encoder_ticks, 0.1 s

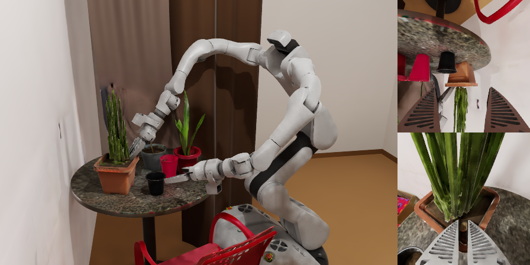R joints 56 -12 -145 -75 152 -4 -24, 754 -84 153, 63 8 -77, 12 -99 0, 17. L joints -32 68 132 -77 98 32 35, 616 220 171, 55 -75 -36, 80 59 0, 111. Camera 1030 1619 895, -33 -88 -34, -94 35 0
2687,1909,397,1193,3778,2004,1771,17,1682,2816,3547,1172,3162,2413,2449,111

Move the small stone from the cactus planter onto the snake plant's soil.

2693,1908,399,1192,3780,1998,1770,15,1682,2816,3547,1172,3162,2413,2449,112
